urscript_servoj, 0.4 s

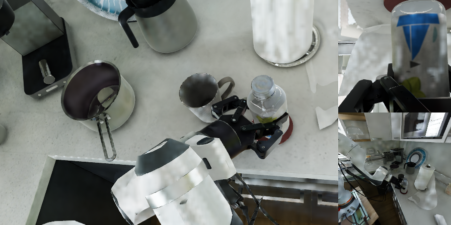R joints -10 2 -22 -139 -123 140 146, 464 -396 88, 34 -86 -38, 93 38 -1, 62. Camera 168 -322 701, 53 17 -83, -28 -89 -35
servoj([-0.1678, 0.0358, -0.3898, -2.4347, -2.1440, 2.4435, 2.5395])
rq_move(74)

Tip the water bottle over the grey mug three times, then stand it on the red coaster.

servoj([-0.1637, 0.0384, -0.3935, -2.4379, -2.1810, 2.4434, 2.5829])
rq_move(192)
